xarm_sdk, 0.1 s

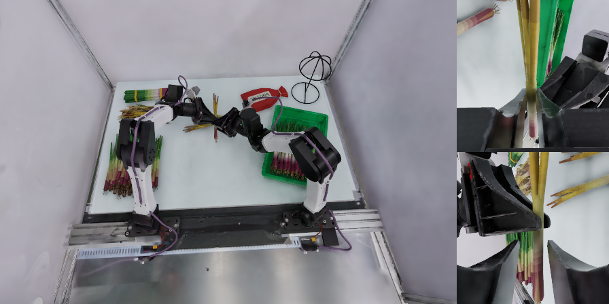R 392 44 128, 66 68 -33, -1 -43 -90, 34. L 425 55 120, 17 -89 -43, 0 -43 90, 12. Camera -169 13 963, 45 -1 -89, -5 -100 -1
right.set_servo_cartesian([391.6, 43.9, 127.6, -109.8, -16.1, -38.6])
right.set_gripper_position(337)
left.set_servo_cartesian([425.0, 54.7, 120.4, 115.3, -4.2, 9.0])
left.set_gripper_position(116)

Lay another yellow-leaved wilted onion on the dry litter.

right.set_servo_cartesian([390.5, 40.3, 125.9, -110.6, -15.9, -38.4])
left.set_servo_cartesian([424.1, 53.7, 123.3, 114.9, -4.1, 8.9])
left.set_gripper_position(93)
